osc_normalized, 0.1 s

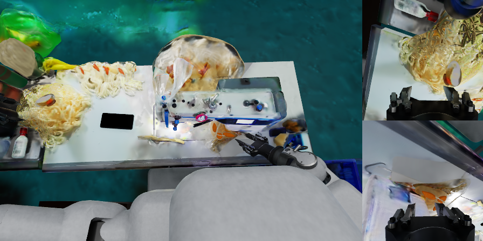R 282 -229 67, 53 46 -71, -59 81 9, 38. L 377 609 211, 11 -32 -94, 94 34 0, 64. Camera 106 29 945, 28 -1 -96, -4 -100 0

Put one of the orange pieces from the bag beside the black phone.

[0.005, 0.009, -0.001, -0.014, -0.013, 0.026, 0.15, 0.000, -0.003, 0.001, -0.003, -0.002, 0.000, -0.46]
